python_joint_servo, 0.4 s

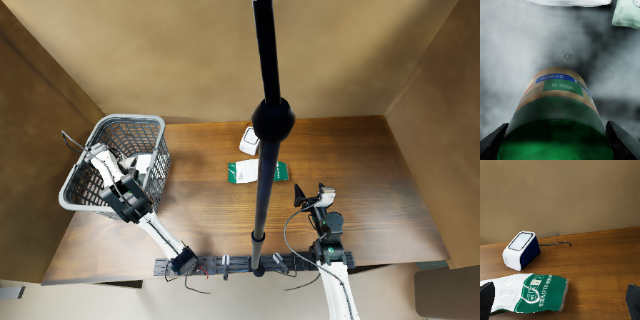R joints 0 2 0 0 -6 11, 247 -230 185, 99 12 -3, 11 -98 -19, 102. L joints 41 126 113 -77 1 39, 330 527 101, 2 -2 -100, 1 -100 2, 66. Camera -124 41 993, 53 0 -85, -3 -100 -2
right.servo_j([0.007, 0.033, 0.002, -0.001, -0.111, 0.191])
right.gripper.move(0.102)
left.servo_j([0.711, 2.207, 1.967, -1.336, 0.020, 0.681])
left.gripper.move(0.066)

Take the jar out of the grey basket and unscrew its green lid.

left.servo_j([0.710, 2.175, 2.008, -1.369, 0.017, 0.673])
left.gripper.move(0.025)
